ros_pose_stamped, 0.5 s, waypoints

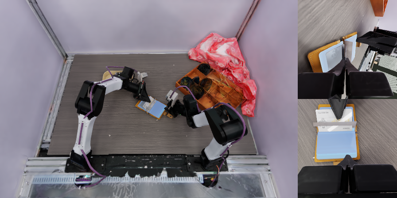R 309 -115 22, 51 74 -43, 82 -57 1, 0. L 360 -16 32, -13 -86 -49, -26 -45 85, 1. Camera -158 -29 966, 49 1 -87, -1 -100 -2
right_pose: {position: {x: 0.3095, y: -0.1152, z: 0.0215}, orientation: {x: -0.747, y: -0.395, z: -0.474, w: 0.245}}
right_gripper: {position: 0.0000}
left_pose: {position: {x: 0.3595, y: -0.0160, z: 0.0322}, orientation: {x: 0.851, y: -0.147, z: 0.012, w: 0.505}}
left_gripper: {position: 0.0005}

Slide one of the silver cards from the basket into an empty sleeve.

right_pose: {position: {x: 0.3083, y: -0.1155, z: 0.0197}, orientation: {x: -0.753, y: -0.395, z: -0.464, w: 0.248}}
left_pose: {position: {x: 0.3608, y: -0.0165, z: 0.0427}, orientation: {x: 0.849, y: -0.149, z: 0.017, w: 0.507}}
left_gripper: {position: 0.0000}
